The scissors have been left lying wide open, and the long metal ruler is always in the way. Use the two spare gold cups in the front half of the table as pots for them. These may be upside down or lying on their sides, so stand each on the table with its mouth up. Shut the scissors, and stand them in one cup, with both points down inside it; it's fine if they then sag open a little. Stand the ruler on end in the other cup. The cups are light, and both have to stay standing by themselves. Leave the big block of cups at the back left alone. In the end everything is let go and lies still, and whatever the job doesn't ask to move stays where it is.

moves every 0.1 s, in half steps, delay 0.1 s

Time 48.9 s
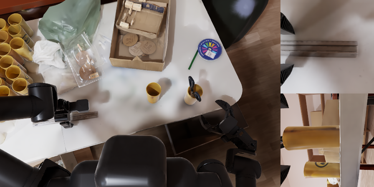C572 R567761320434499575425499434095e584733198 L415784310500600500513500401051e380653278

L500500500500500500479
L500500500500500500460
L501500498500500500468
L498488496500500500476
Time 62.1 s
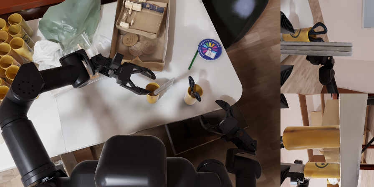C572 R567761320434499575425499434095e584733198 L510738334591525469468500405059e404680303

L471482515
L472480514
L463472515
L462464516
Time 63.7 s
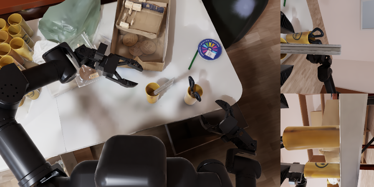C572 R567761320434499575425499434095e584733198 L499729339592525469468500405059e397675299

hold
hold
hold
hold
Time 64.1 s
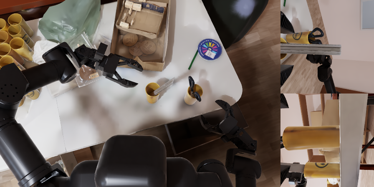C572 R567761320434499575425499434095e584733198 L499729339592525469468500405059e397675299

done
